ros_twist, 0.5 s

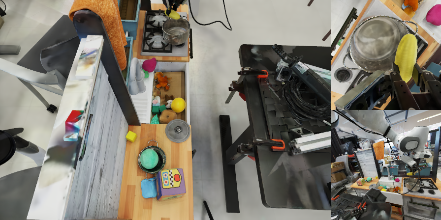R 632 -399 171, 22 13 -97, 76 60 26, 27. Camera 600 366 775, 4 -45 -89, -100 -7 0

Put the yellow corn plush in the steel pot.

twist: {linear: {x: 0.003, y: 0.007, z: -0.122}, angular: {x: -0.08, y: -0.06, z: 0.00}}
gripper: {position: 0.000}
